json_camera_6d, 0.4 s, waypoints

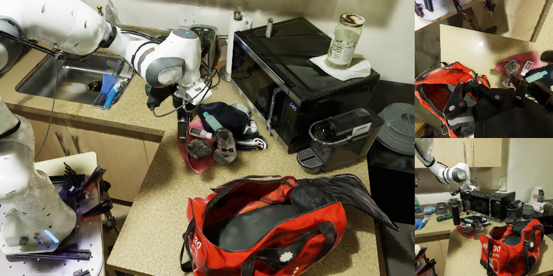R -77 -15 1104, -7 75 66, 4 -66 75, 89. Camera 1059, 0 -68 -73
{"arm": {"position": [-0.077, -0.015, 1.104], "rotation": [-0.997, -0.079, -0.015, 0.041, -0.657, 0.752], "gripper": 0.089}}

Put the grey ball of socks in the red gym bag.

{"arm": {"position": [-0.036, -0.018, 1.273], "rotation": [-0.947, -0.241, 0.213, 0.322, -0.686, 0.653], "gripper": 0.089}}
